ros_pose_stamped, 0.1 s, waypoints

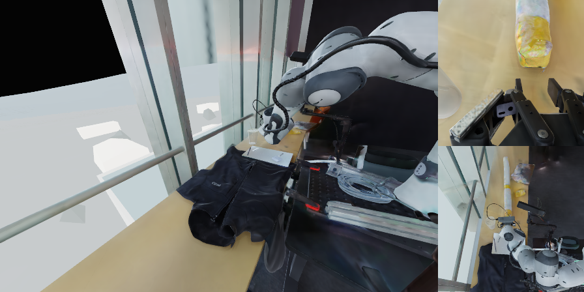R 588 -391 79, 12 -69 -72, -98 -17 0, 39. Camera 305 591 467, 60 -68 -42, -77 -63 -8
pose: {position: {x: 0.5880, y: -0.3909, z: 0.0790}, orientation: {x: 0.710, y: -0.595, z: 0.289, w: 0.243}}
gripper: {position: 0.0386}

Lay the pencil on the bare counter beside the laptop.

pose: {position: {x: 0.5867, y: -0.3691, z: 0.0811}, orientation: {x: 0.702, y: -0.599, z: 0.292, w: 0.251}}
gripper: {position: 0.0343}
